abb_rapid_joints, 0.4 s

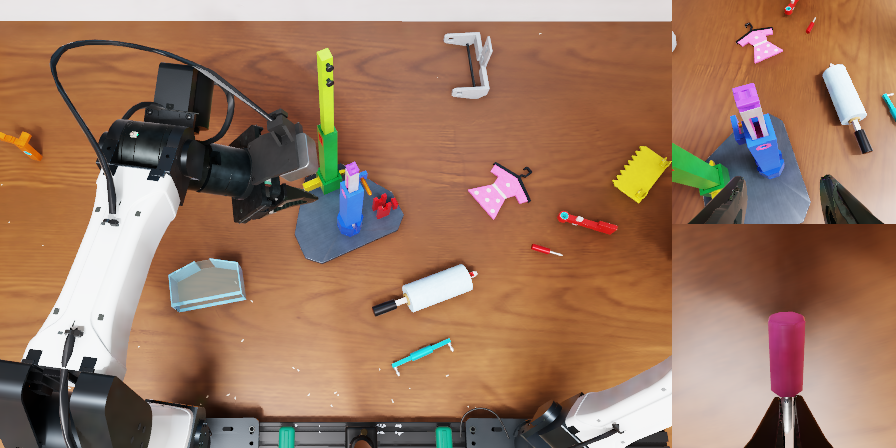R joints -43 114 77 -51 -1 -29, 265 -512 50, 5 -3 -100, -28 -96 1, 4. L joints -8 90 79 -60 50 65, 312 77 252, 12 -78 -61, -99 -13 -2, 34. Camera 29 36 909, 33 0 -94, 0 -100 0
T_ROB_R: MoveAbsJ [-43.0,113.6,77.4,-50.6,-0.7,-28.8], vmax, fine, tool0;
T_ROB_R: g_MoveTo 3.8;
T_ROB_L: MoveAbsJ [-8.4,89.8,79.1,-60.3,50.0,65.1], vmax, fine, tool0;
T_ROB_L: g_MoveTo 34.0;

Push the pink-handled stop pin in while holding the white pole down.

T_ROB_R: MoveAbsJ [-40.2,102.8,66.8,-44.9,-6.0,-37.2], vmax, fine, tool0;
T_ROB_R: g_MoveTo 0.0;
T_ROB_L: MoveAbsJ [-21.2,80.2,73.7,-47.8,37.2,28.1], vmax, fine, tool0;
T_ROB_L: g_MoveTo 34.4;
